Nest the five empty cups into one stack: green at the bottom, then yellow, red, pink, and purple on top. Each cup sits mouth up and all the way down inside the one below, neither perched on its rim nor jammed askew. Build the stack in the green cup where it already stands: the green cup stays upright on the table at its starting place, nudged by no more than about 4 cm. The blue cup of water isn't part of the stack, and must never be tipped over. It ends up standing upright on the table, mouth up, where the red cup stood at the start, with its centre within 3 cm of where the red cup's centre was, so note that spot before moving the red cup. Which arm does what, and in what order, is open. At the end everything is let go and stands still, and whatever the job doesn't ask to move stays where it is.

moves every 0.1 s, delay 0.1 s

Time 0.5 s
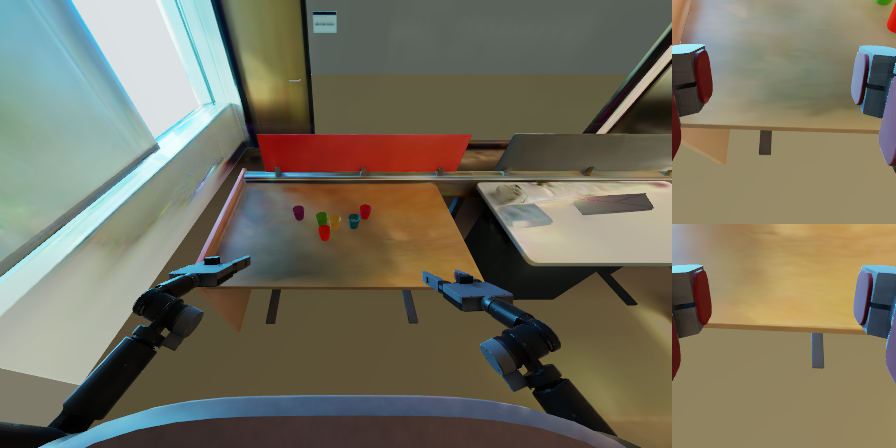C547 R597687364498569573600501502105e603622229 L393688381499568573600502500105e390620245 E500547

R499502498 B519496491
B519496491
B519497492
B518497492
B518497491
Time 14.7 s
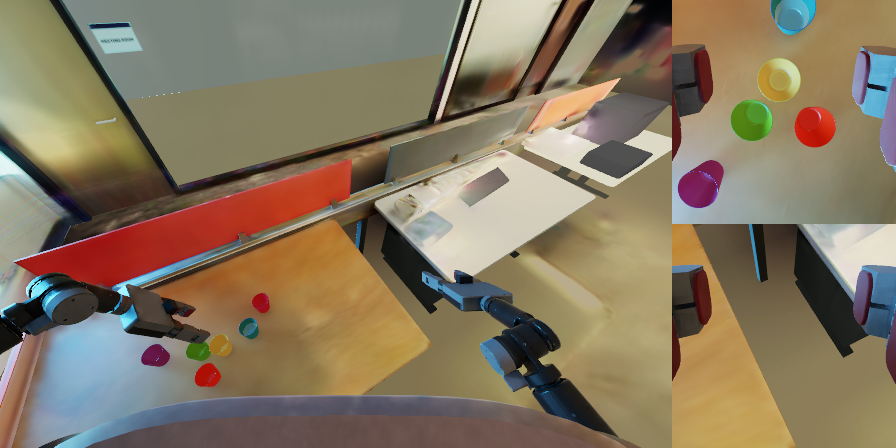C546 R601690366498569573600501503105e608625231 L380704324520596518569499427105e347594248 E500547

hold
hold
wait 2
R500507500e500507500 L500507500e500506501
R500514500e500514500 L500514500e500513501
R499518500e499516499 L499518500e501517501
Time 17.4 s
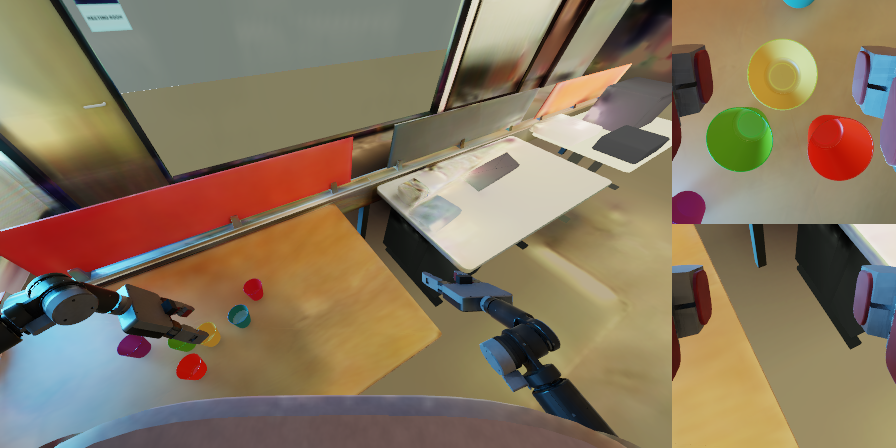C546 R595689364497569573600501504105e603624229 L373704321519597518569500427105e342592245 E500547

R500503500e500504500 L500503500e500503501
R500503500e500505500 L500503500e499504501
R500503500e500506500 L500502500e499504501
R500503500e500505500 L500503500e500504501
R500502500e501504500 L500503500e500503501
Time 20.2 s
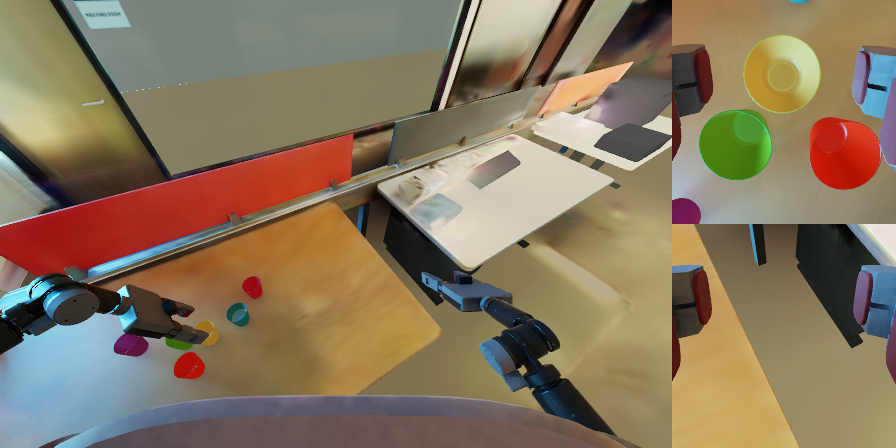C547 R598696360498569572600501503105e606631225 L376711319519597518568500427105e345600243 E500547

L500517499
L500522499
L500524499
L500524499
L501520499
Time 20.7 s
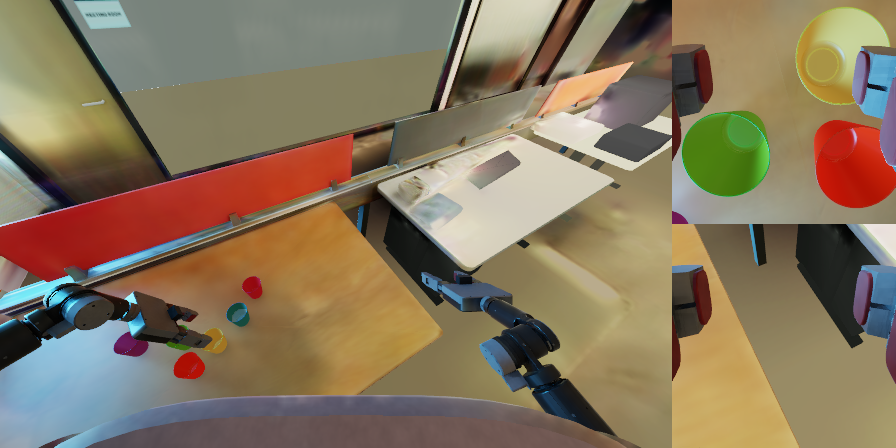C547 R598696360498569572600501503105e606631225 L375722318519597518568500427105e348604243 E500547

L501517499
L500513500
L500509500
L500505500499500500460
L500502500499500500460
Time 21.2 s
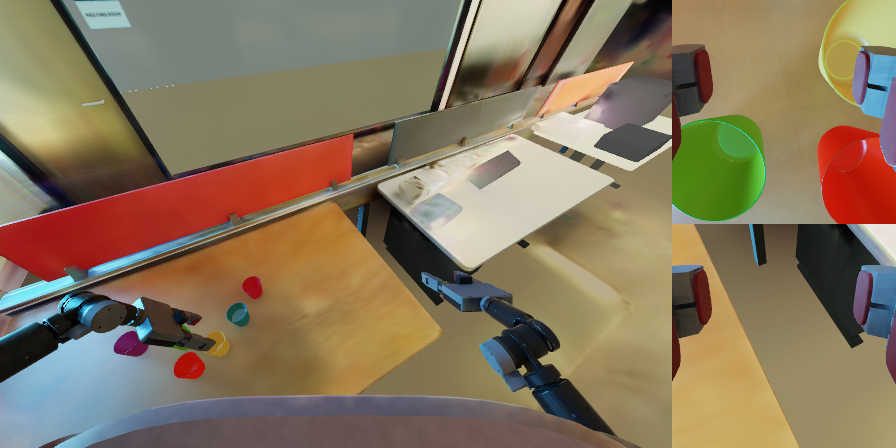C547 R598696360498569572600501503105e606631225 L375729318519597518568500427068e351607244 E500547

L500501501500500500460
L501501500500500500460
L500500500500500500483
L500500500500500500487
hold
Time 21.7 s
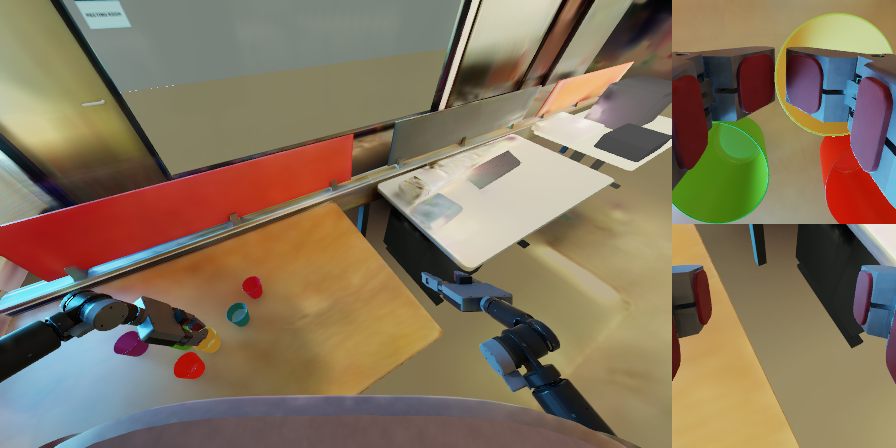C547 R598696360498569572600501503105e606631225 L375729319519597518568500427000e351607245 E500547

hold
hold
hold
hold
hold
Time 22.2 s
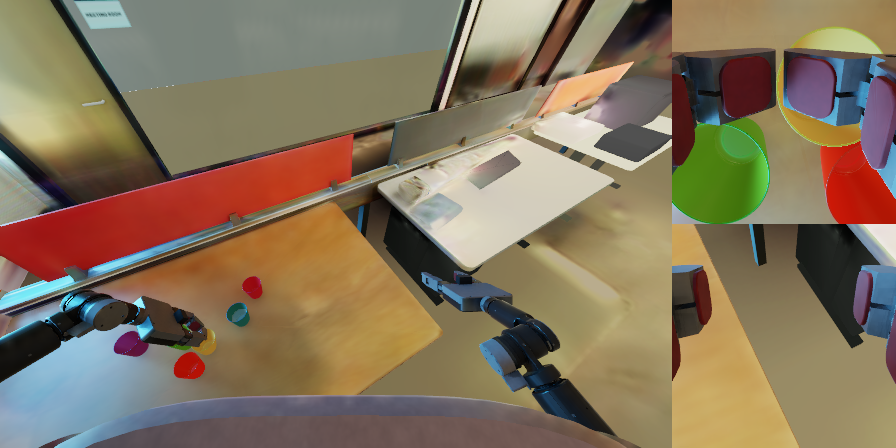C547 R598696360498569572600501503105e606631225 L375729319519597518568500427000e351607245 E500547

hold
hold
hold
hold
hold
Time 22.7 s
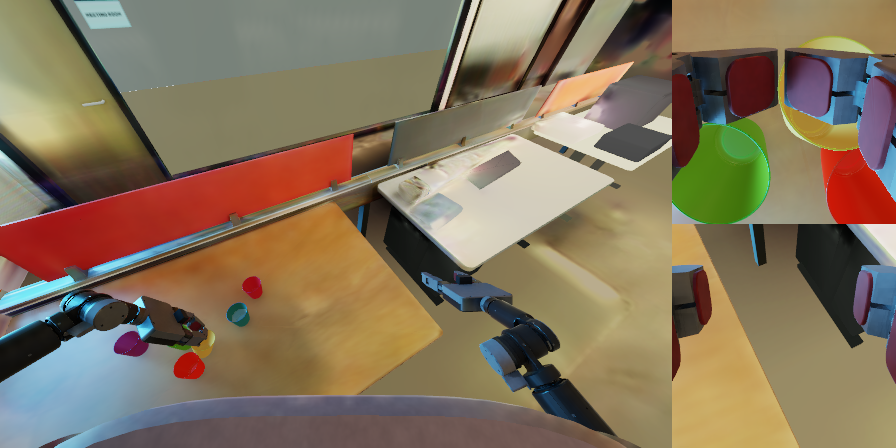C547 R598696360498569572600501503105e606631225 L375729319519597518569500427000e351607245 E500547

hold
hold
hold
hold
hold
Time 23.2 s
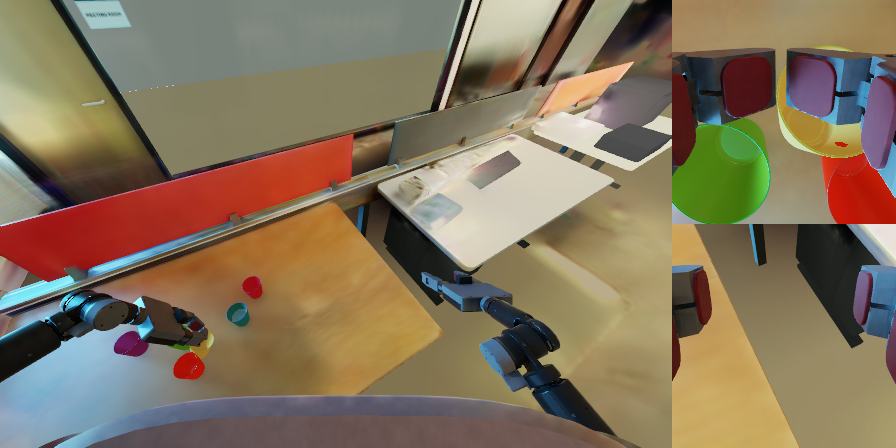C547 R598696360498569572600501503105e606631225 L375729319519597518569500427000e351607245 E500547

hold
hold
hold
hold
hold
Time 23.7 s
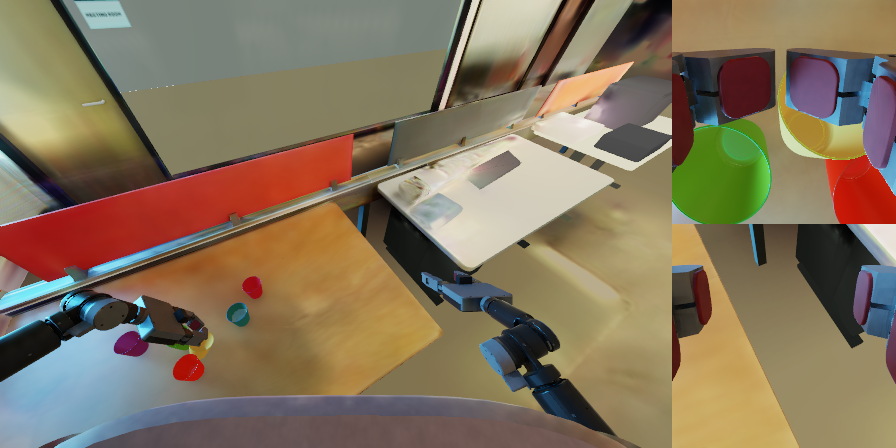C547 R598696360498569572600501503105e606631225 L375729320519596518568500427000e351607245 E500547

hold
hold
hold
hold
hold
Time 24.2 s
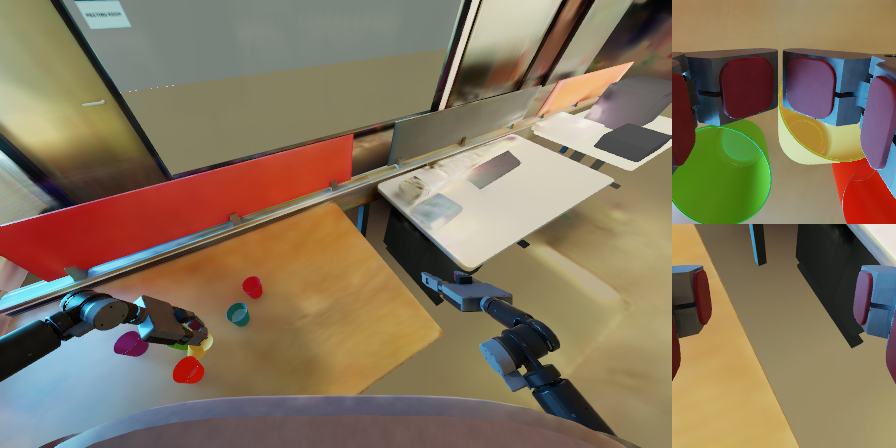C547 R598696360498569572600501503105e606631225 L376729320519596518568500427000e351607245 E500547

hold
hold
hold
hold
hold
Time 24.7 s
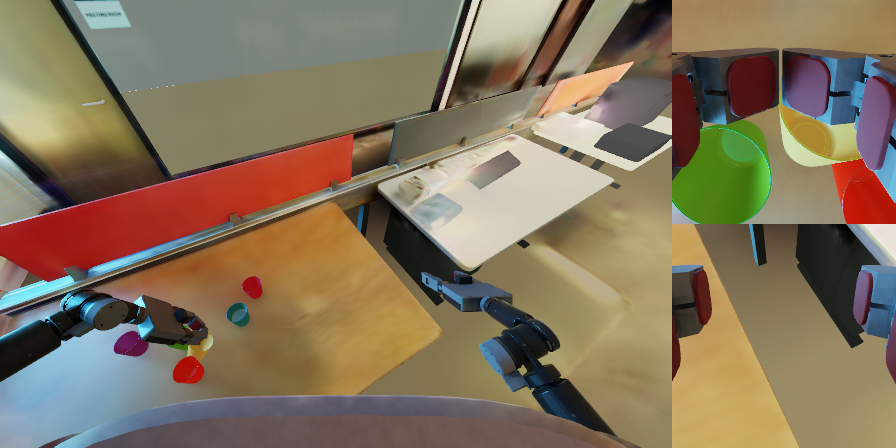C547 R598696360498569572600501503105e606631225 L376729320519596518568500427000e351607245 E500547

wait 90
L500498501
L500496501
L500487500500500500540
L500478500500500500540
L499470501500500500540
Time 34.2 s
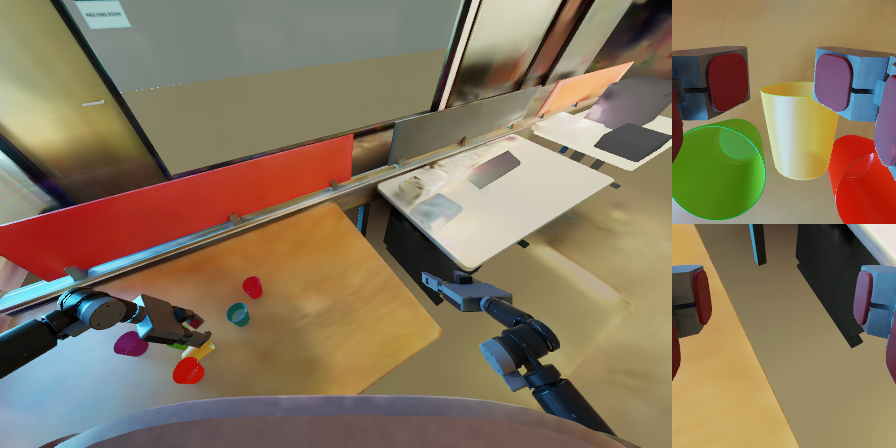C547 R598696360498569572600501503105e606631225 L377725319519597517568500427034e350605245 E500547

L500464501500500500540
L499469500500500500540
L499474501501500500531
L500484501501500500514
L500494500
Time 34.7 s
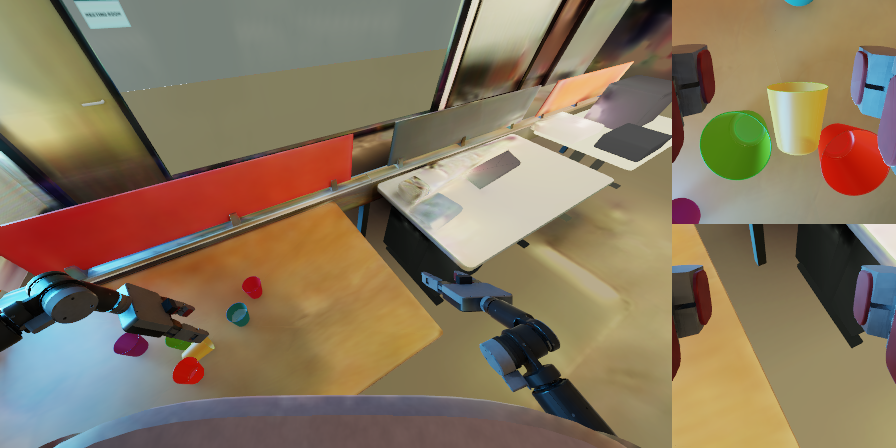C547 R598696360498569572600501503105e606631225 L376709319520596518568500427105e344599243 E500547

L500498500
hold
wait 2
L500501499499501501500
L500502499498501502500
L502507499496501505500
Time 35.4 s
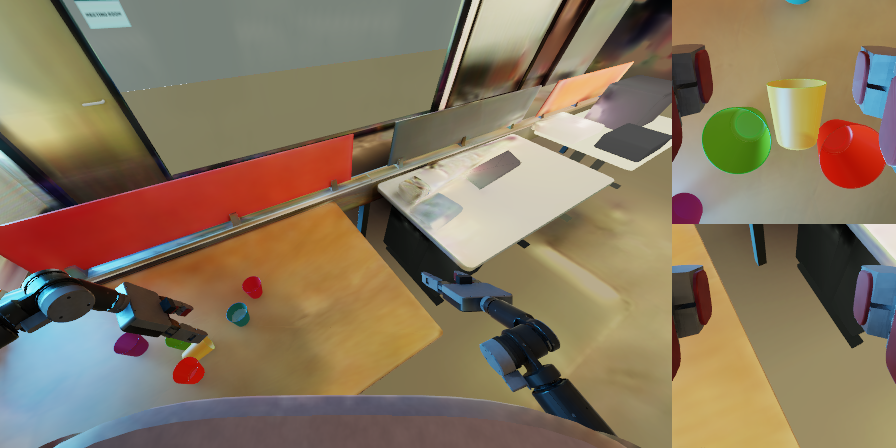C547 R598696360498569572600501503105e606631225 L376708319519597517568500427106e345598245 E500547

L503512497493502508500
L506515497490504511500
L506517497488505514500
L508517498488505515500
L508517498489504515500
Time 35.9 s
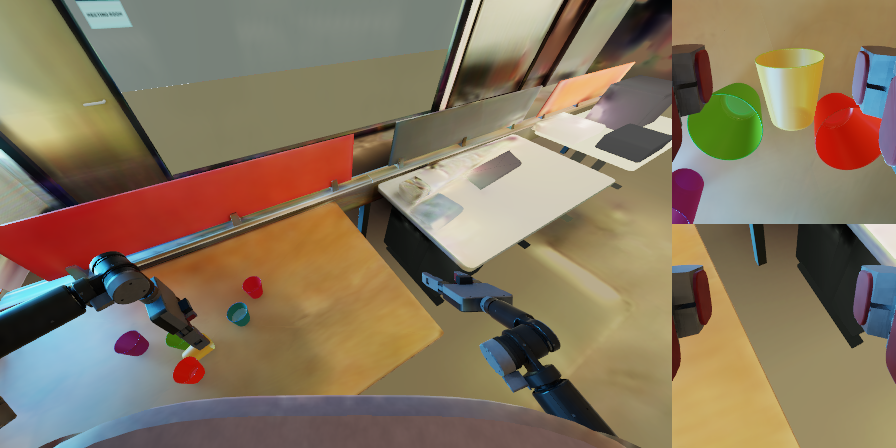C547 R598697360498569572600501502105e606631225 L377718315497600496564499423106e359603263 E500547

L507514499491504512500
L505512497492504511500
L505507500496502507500
L503502501498501503500
hold
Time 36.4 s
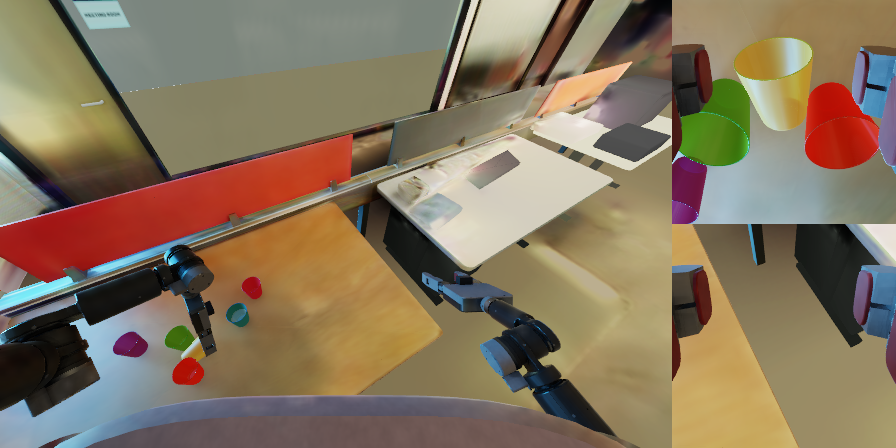C547 R598697360498569572600501502105e606631225 L381724313481597485560499420106e378606276 E500547

L499499502e505504498
L498499501e503504497
hold
hold
hold
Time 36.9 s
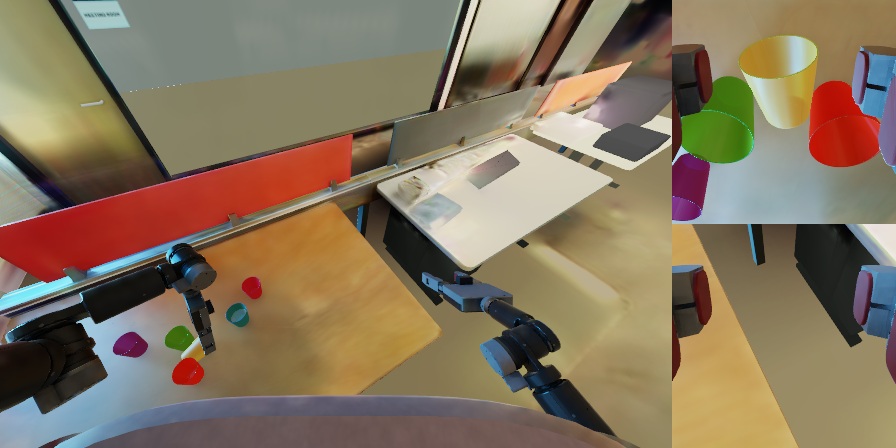C547 R598697360498569572600501502105e606631225 L380723314480597484560499420106e380606277 E500547

hold
hold
hold
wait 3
L499504500
L498508499
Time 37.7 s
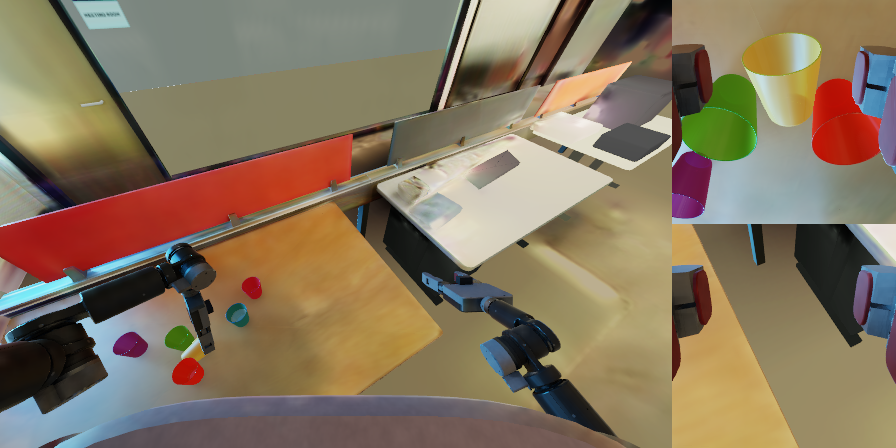C547 R598697360498569572600501502105e606631225 L379723314480597484560500420106e380606277 E500547

L496512496
L496516495
L495518495
L496519496500501500500
L496517496
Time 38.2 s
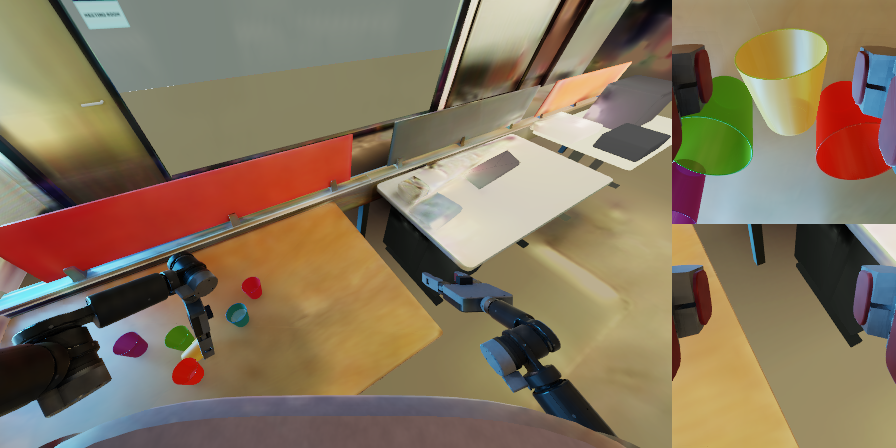C547 R598697360498569572600501502105e606631225 L377731312479597484560500420106e382607276 E500547

L496516496
L497514497
L498511498
L499507499
L498505498
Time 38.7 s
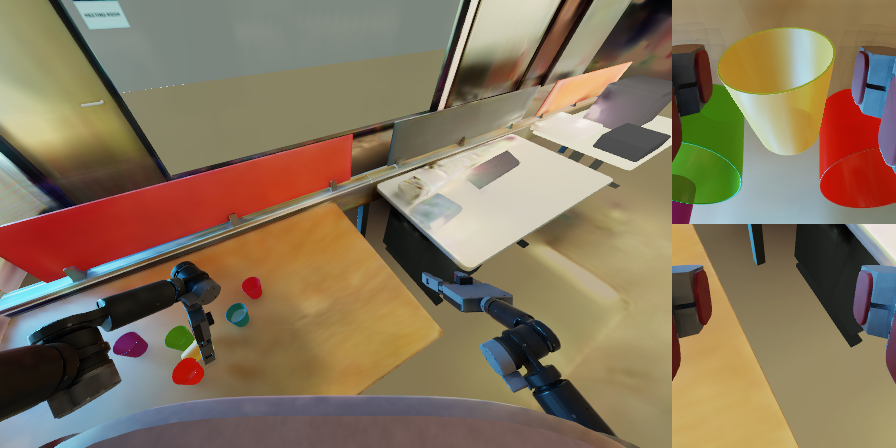C547 R598697360498569572600501502105e606631225 L376739310479596484560499420106e386609276 E500547

L499504499
L499503499
L500501500
hold
hold
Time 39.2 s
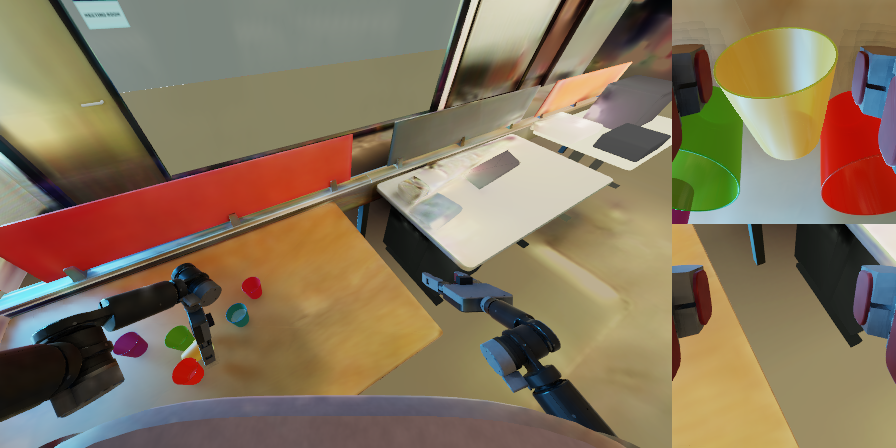C547 R598697360498569572600501502105e606631225 L375740310479596484560499420106e387608277 E500547

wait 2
L500501502
L500501504
L501500503500500500460
L501499501500500500460
L500500500500500500460
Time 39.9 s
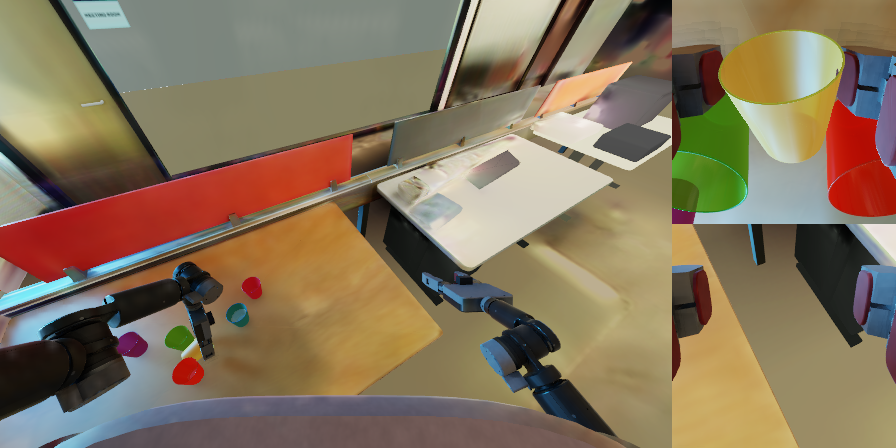C547 R598697360498569572600501502105e606631225 L375740311479596484560500420060e389608278 E500547

L500501500500500500460
L500500499500500500460
L500500499500500500460
L500500501500500500460
hold
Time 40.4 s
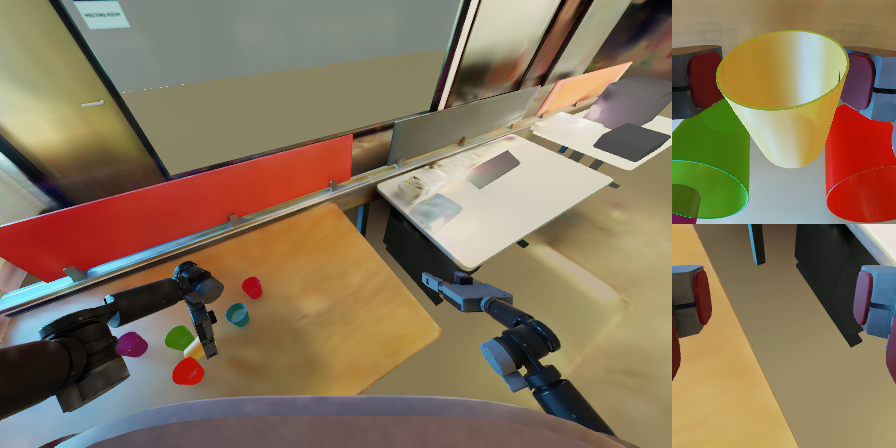C547 R598697360498569572600501502105e606631225 L375740312479597484559500420061e389608278 E500547

hold
hold
hold
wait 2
L500500501
hold
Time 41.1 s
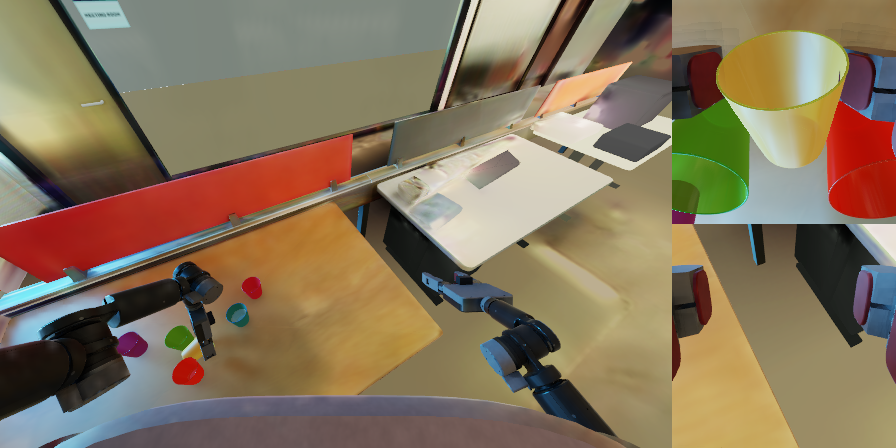C547 R598697360498569572600501502105e606631225 L375740311479596484559500420061e389607278 E500547

L504499504
L507497507
L510493510502500498490
L512490512503500497490e486506492
L511490512506500495490e472512482
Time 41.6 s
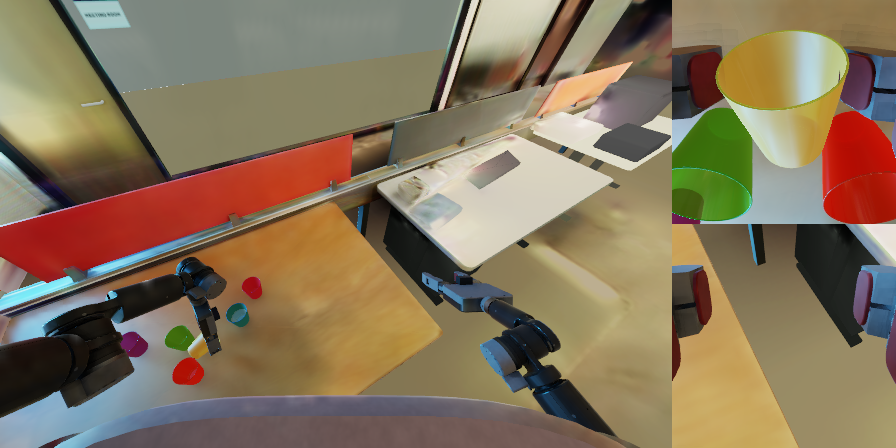C547 R598697360498569572600501502105e606631225 L380738316482597486559500419061e388607278 E500547

L510489510508499492490
L506489507510499489490
L504489505512498488490
L501489501513497488490
L499489499514495487490
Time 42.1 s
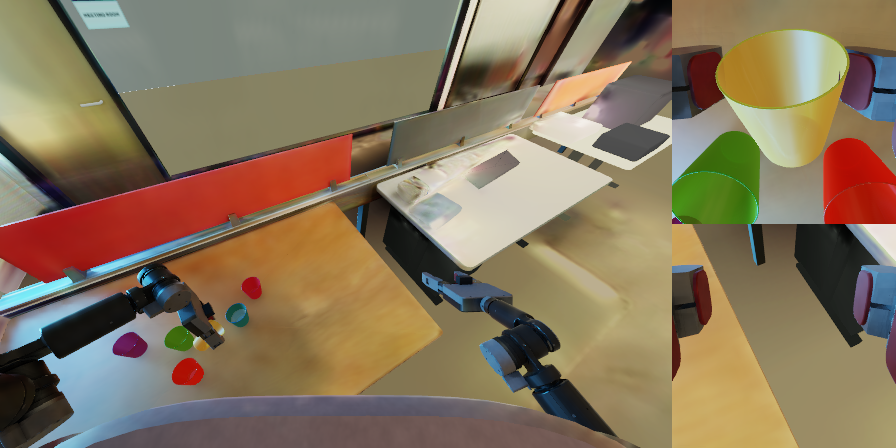C547 R598696360498569572600501502105e606631225 L385731321499600505561504421061e367612260 E500547

L498489498515493487490
L498489498515491487490
L499490497514490488490
L498490497515490489490
L499490498516490490490
